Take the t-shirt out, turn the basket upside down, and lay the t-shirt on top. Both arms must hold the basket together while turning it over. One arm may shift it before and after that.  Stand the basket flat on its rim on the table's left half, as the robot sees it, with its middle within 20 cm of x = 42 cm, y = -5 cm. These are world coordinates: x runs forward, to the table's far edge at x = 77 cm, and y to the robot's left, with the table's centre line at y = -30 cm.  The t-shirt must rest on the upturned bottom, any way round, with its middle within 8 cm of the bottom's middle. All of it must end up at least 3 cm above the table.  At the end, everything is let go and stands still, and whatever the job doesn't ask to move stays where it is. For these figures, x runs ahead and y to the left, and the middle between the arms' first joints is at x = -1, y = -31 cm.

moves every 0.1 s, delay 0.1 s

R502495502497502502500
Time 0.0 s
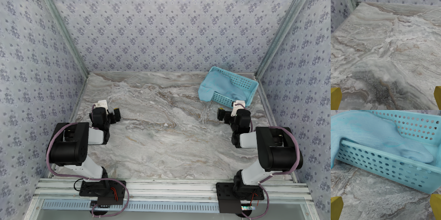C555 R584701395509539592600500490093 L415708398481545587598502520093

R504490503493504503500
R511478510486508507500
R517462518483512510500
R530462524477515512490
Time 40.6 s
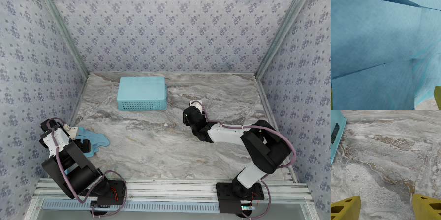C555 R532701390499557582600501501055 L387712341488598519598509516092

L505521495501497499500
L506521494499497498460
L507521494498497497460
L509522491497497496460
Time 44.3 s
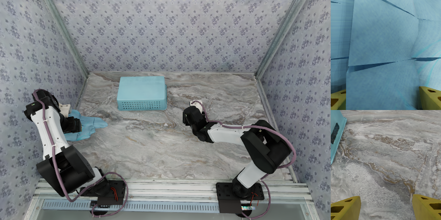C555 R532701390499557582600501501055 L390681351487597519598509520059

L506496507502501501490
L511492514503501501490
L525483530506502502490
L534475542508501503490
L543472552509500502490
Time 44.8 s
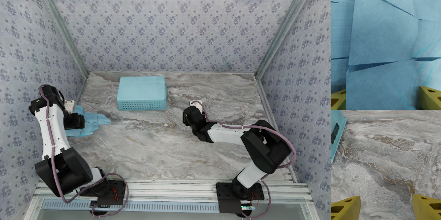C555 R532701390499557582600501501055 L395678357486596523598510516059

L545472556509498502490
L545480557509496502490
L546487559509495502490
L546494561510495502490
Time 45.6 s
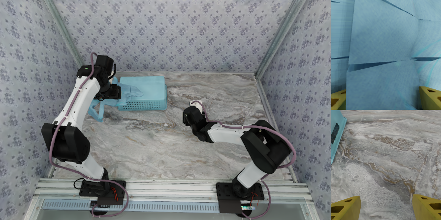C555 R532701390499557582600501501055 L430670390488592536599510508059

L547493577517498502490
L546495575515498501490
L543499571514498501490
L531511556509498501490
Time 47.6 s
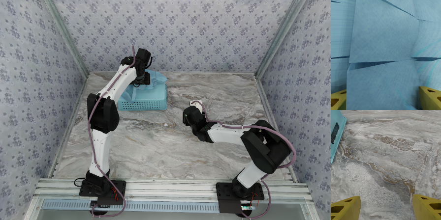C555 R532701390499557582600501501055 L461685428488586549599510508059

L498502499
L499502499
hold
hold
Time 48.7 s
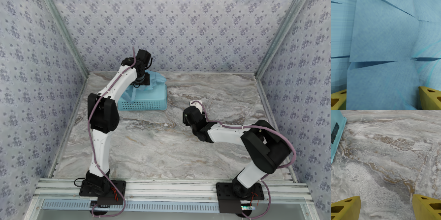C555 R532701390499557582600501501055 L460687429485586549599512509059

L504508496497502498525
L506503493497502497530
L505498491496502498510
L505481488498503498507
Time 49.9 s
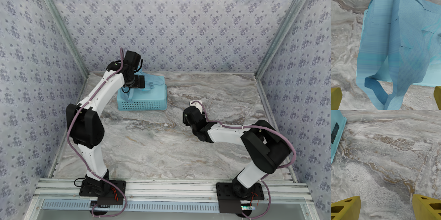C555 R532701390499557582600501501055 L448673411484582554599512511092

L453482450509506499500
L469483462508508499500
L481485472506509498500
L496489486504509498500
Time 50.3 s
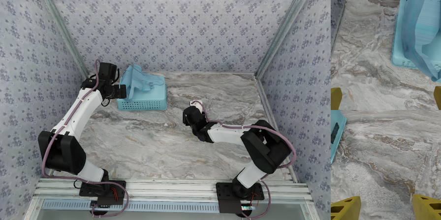C555 R532701390499557582600501501055 L430670396481578559598513515092

L503495493502509498500
L507497495501508498500
L507496495501507498500
L506494495501506498500
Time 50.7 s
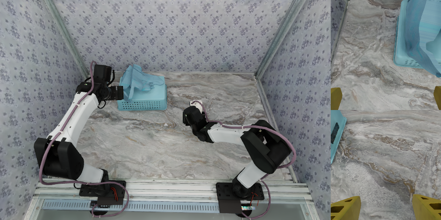C555 R532701390499557582600501501055 L428669395483577561598512512092

L506494495501506498500
L505494495501505498500
L503496496500503499500
L501499498
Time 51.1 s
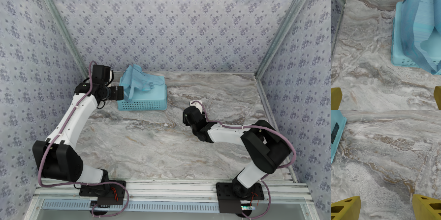C555 R532701390499557582600501501055 L429668394486576563599511509092

L500502499
L500502499
L499502499
L499502499
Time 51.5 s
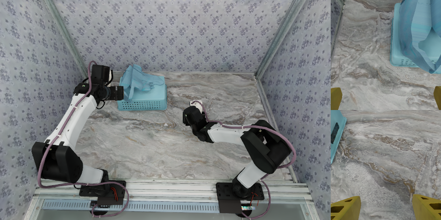C555 R532701390499557582600501501055 L429667394487576563599511507092

L499502499
L499502499
hold
hold
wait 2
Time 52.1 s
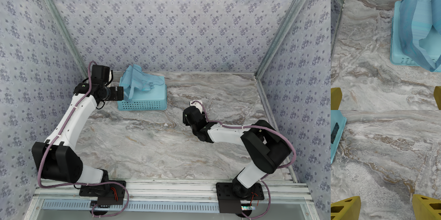C555 R532701390499557582600501501055 L429668394487577562599511507092

hold
hold
hold
hold
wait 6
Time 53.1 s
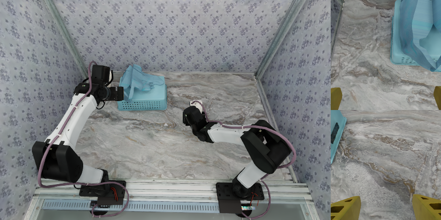C555 R532701390499557582600501501055 L429668394487577562599511507092

hold
hold
hold
hold
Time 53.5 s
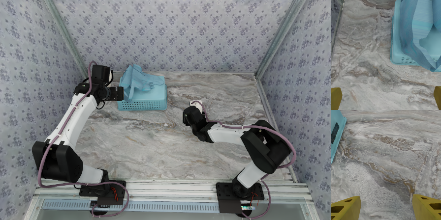C555 R532701390499557582600501501055 L429668394487577562599511507092

done
